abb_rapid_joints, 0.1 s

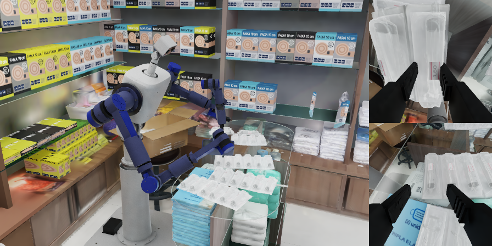R joints -32 75 67 -96 74 101 -56, 497 -86 74, -15 70 -70, 98 21 -1, 47. L joints 3 78 -31 -113 -65 125 -105, 443 231 87, 12 6 -99, 34 -94 -1, 26. Base. Camera 861 -1647 827, -31 89 -34, 94 33 0
T_ROB_R: MoveAbsJ [-32.4,75.1,66.7,-96.3,74.0,101.4,-56.1], vmax, fine, tool0;
T_ROB_R: g_MoveTo 47.1;
T_ROB_L: MoveAbsJ [3.0,78.3,-31.1,-113.1,-65.2,124.6,-104.9], vmax, fine, tool0;
T_ROB_L: g_MoveTo 26.2;
Set_base [0.0,0.0,0.0];

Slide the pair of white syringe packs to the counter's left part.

T_ROB_R: g_MoveTo 45.9;
T_ROB_L: MoveAbsJ [4.0,69.9,-34.4,-115.9,-66.3,123.3,-97.4], vmax, fine, tool0;
T_ROB_L: g_MoveTo 15.5;
Set_base [-0.1,0.2,0.0];
